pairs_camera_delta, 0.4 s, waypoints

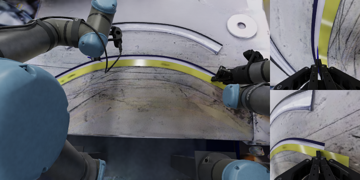R 359 -50 785, -42 5 91, 77 55 32, 0. L -189 -150 792, -30 38 87, 21 92 -33, 5. Camera 752, -2 -33 -95

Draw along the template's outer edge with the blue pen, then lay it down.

R: position x=+0 y=+0 z=+0 rotation rx=-0.1 ry=+0.0 rz=+0.1 | L: position x=-23 y=+7 z=-2 rotation rx=-0.3 ry=-1.4 rz=-1.8 grip=-5
